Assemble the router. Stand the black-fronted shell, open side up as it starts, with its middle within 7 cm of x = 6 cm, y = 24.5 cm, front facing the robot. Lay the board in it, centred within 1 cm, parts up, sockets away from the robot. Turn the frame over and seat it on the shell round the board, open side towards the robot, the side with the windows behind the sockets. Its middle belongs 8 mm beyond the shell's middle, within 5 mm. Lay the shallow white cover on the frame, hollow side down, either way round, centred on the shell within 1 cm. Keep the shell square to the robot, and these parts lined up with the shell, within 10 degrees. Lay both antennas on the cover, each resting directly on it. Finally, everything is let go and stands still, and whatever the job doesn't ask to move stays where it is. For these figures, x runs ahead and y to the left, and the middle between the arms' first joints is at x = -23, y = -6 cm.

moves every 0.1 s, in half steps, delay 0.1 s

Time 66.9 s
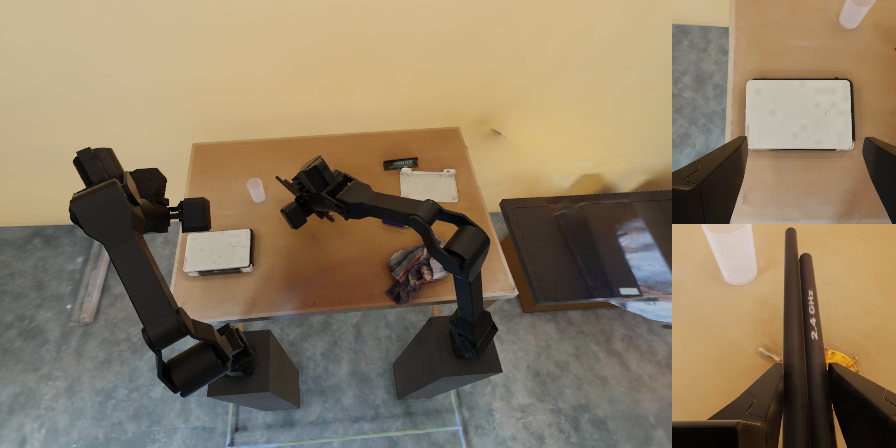C559 R478700385449571549570501572019 L421654343496588547600500508060

R381502429503454501490
R381504429501454502490
R380506432503454503490
R381510431503454503490
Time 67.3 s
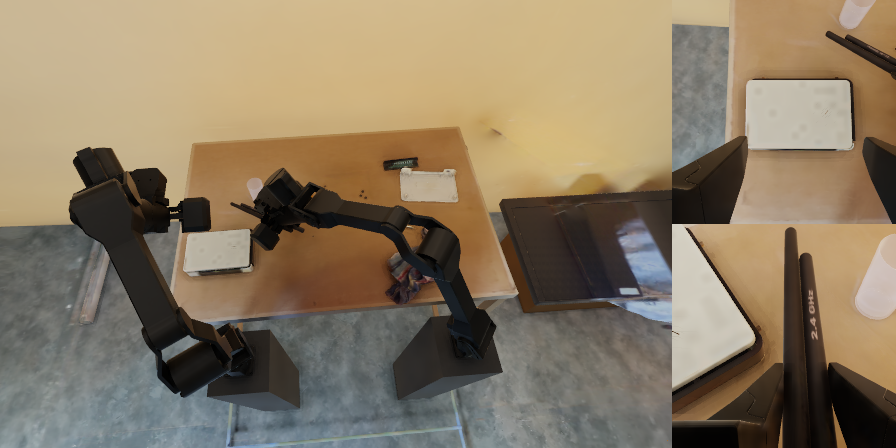C559 R454702371435570531543501590019 L421654343496588547600500508060

R384512432503454503490
R386510436502456506490
R413510454502468506490
R439510469502478504490
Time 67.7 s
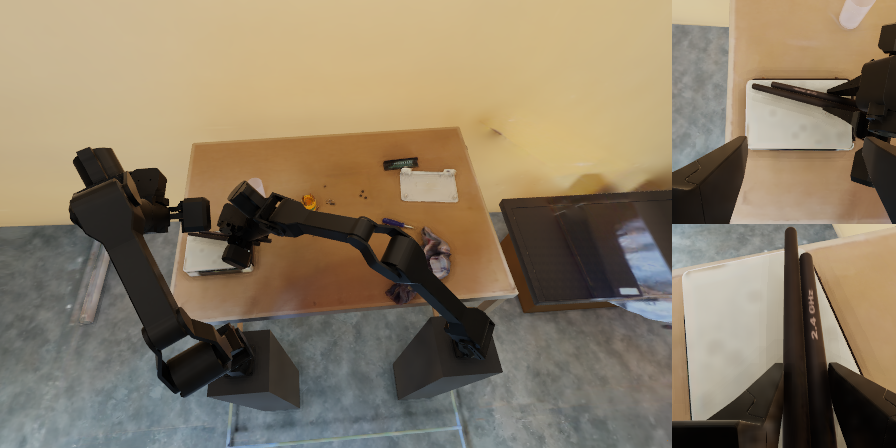C559 R431705358428568510515501599019 L421654343496588547600500508060

R464518487501490502490
R475516493501494502490
R484518498
R487520499
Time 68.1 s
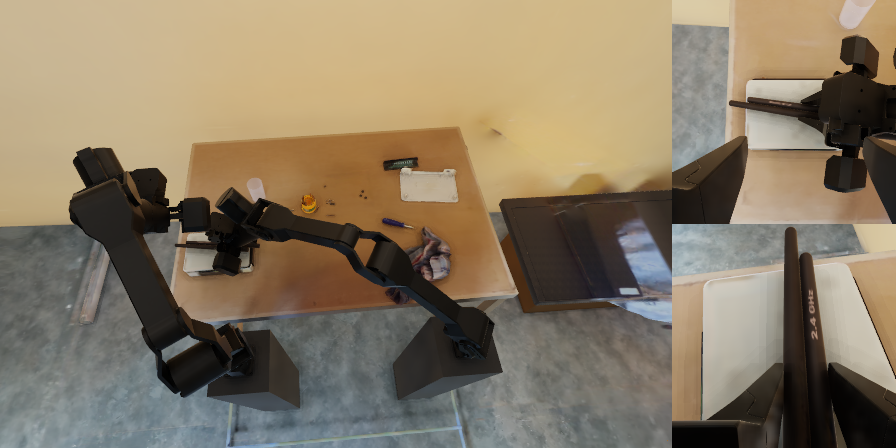C559 R424710355427568505507501600019 L421654343496588547600500508060

R491514499
R496502500
hold
hold
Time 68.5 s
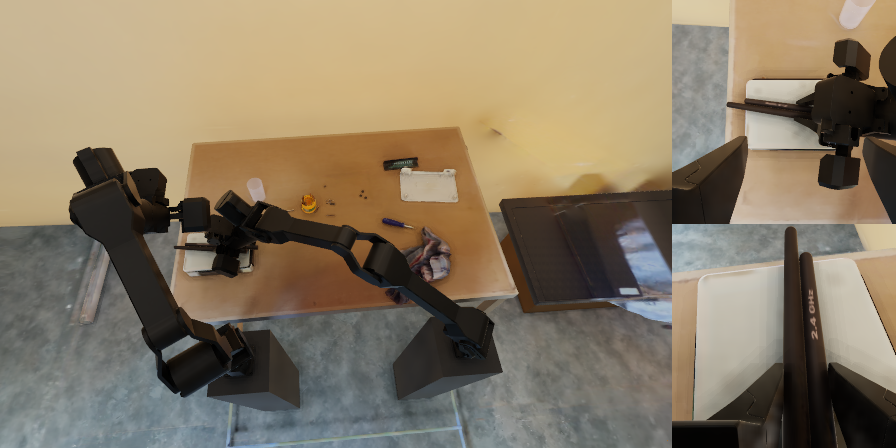C559 R423712355426567505507501600019 L421654343496588547600500508060

hold
R499498498500500500514
R499498498500500500513
R499498498500500500512
hold
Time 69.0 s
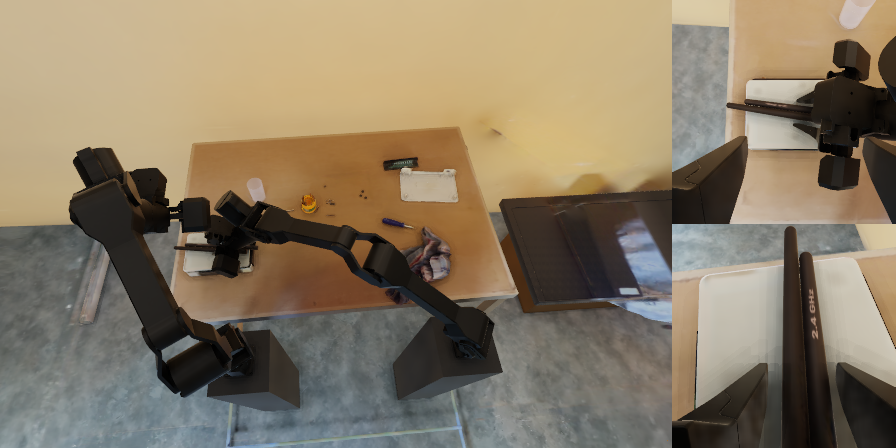C559 R423712355426567505507501600032 L421654343496588547600500508060

hold
hold
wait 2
R508482499
R515462500
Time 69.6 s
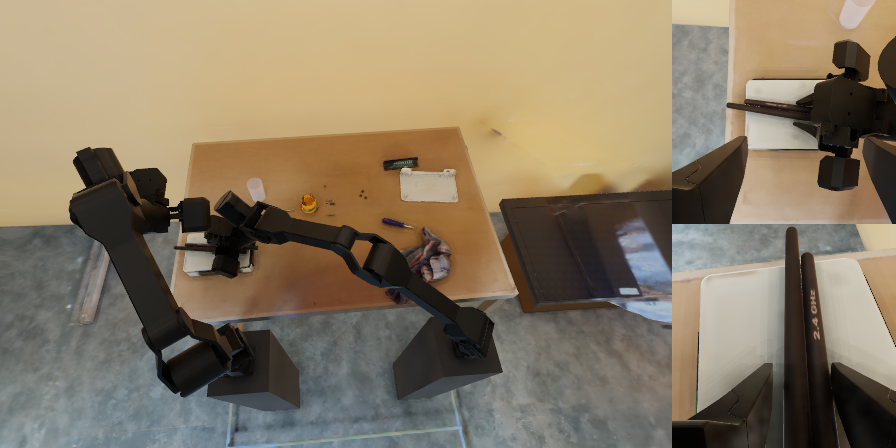C559 R423711355426567505507501600029 L421654343496588547600500508060

R530448500500500500509
R540440498500500500509
R549438497500500500512
R550436494499500498507
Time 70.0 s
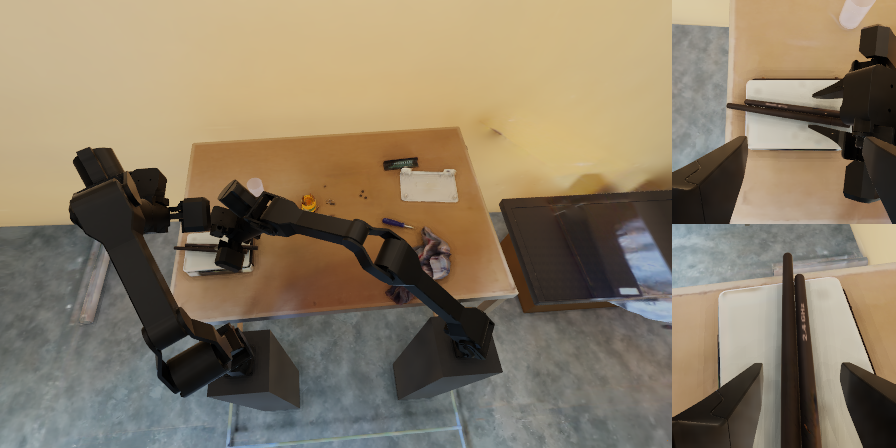C559 R429700355426567505507500600040 L421654343496588547600500508060

R542444495500500500509
R532458497
R517480499
R506494499
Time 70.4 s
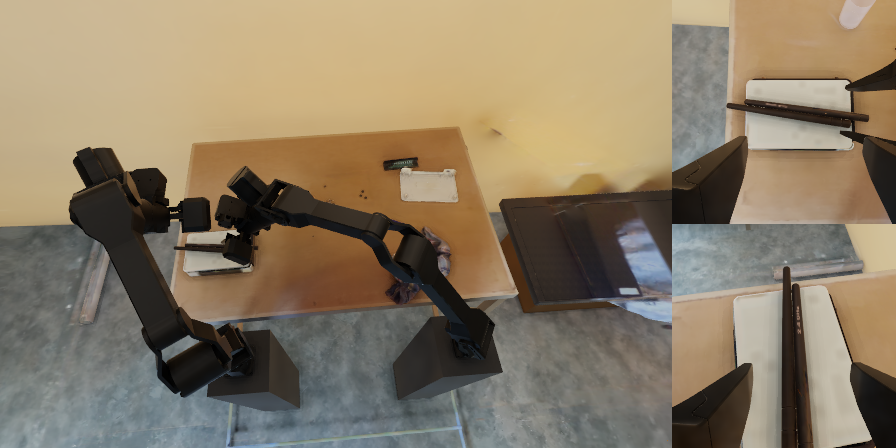C559 R436689354426567505507500600049 L421654343496588547600500508060

R502504499
hold
hold
hold
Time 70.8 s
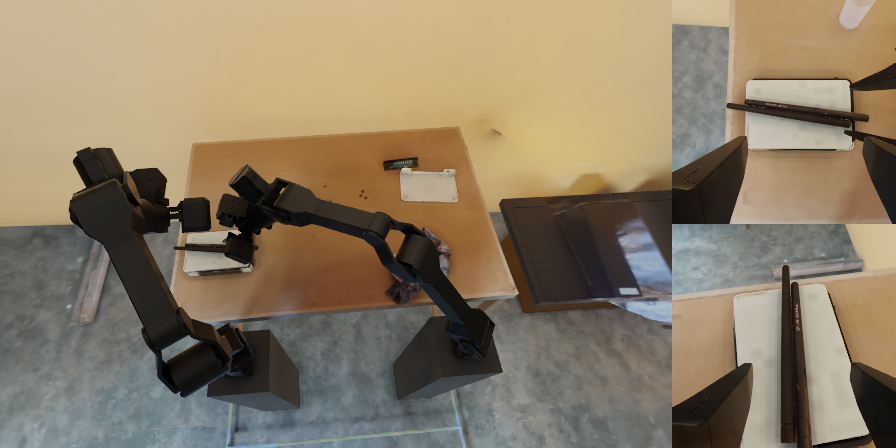C559 R437689354426567505507500600049 L421654343496588547600500508060

hold
hold
hold
hold
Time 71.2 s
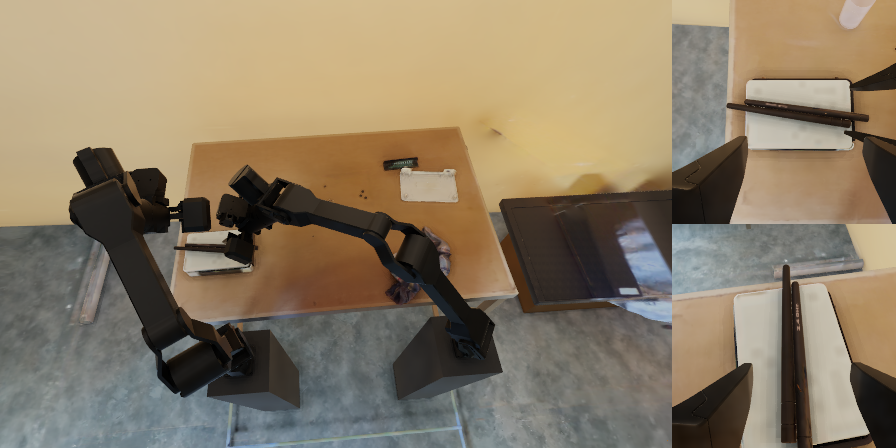C559 R437689354426567505507501600049 L421654343496588547600500508060

hold
hold
hold
hold
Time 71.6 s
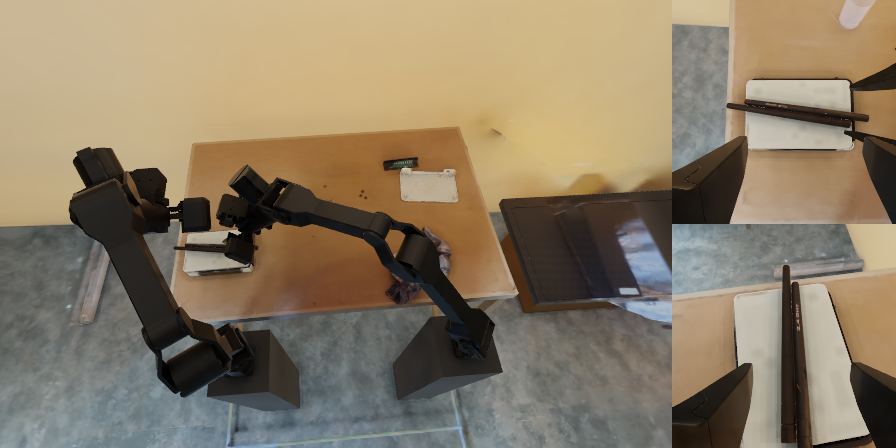C559 R437689354426567505507500600049 L421654343496588547600500508060

hold
hold
hold
hold
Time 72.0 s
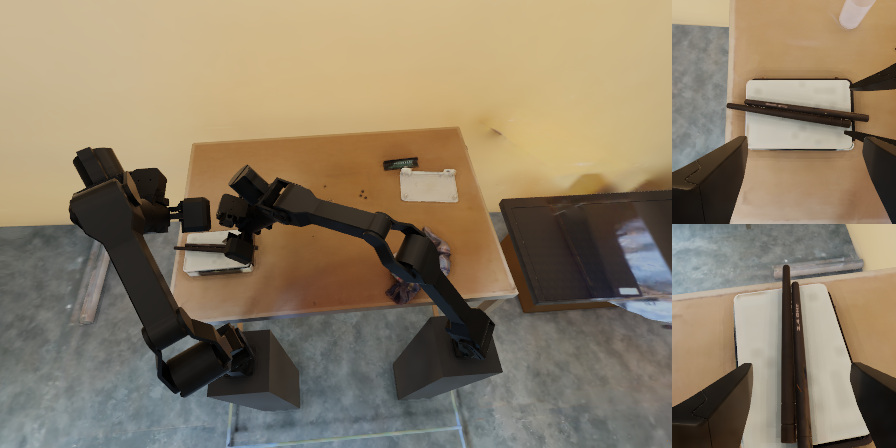C559 R437689354426567505507500600049 L421654343496588547600500508060

done
